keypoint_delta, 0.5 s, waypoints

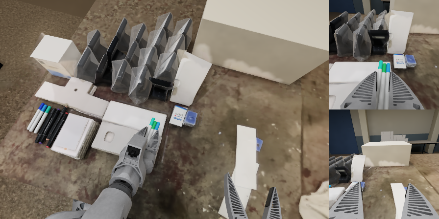R 257 486 -37, 25 37 90, 96 5 -28, 119. L -23 593 127, 24 67 70, 95 -3 -30, 34. Camera 710, 4 94 34, 100 -5 0

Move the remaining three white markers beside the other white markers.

R500500500500500500500500500 L297500523493498503505500496
